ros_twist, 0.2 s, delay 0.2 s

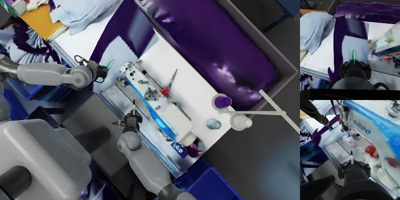R 325 -51 38, 31 35 -89, 74 -67 -1, 12. L 374 221 47, 39 9 -91, 21 -98 -1, 16. Camera 390 -113 1280, 3 4 -100, 73 -69 0

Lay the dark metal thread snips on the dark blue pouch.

right_twist: {linear: {x: -0.070, y: -0.133, z: 0.011}, angular: {x: -0.01, y: -0.03, z: -0.03}}
right_gripper: {position: 0.000}
left_twist: {linear: {x: -0.061, y: -0.084, z: 0.004}, angular: {x: 0.00, y: 0.00, z: -0.45}}
left_gripper: {position: 0.001}
